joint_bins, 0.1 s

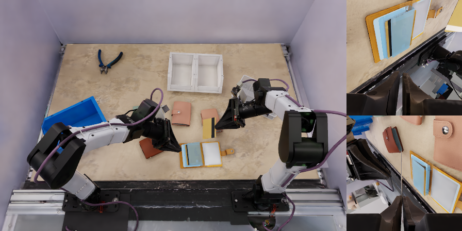R joints -1 97 59 -49 -59 4, 257 -161 114, 3 85 -52, -6 -52 -85, 0. L joints -41 89 45 -9 33 -58, 178 -6 84, 2 -74 -67, 9 -67 74, 3. Camera -162 10 959, 48 0 -88, 0 -100 0

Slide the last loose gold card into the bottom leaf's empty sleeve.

133 109 107 157 129 158 0 134 127 124 136 140 129 37
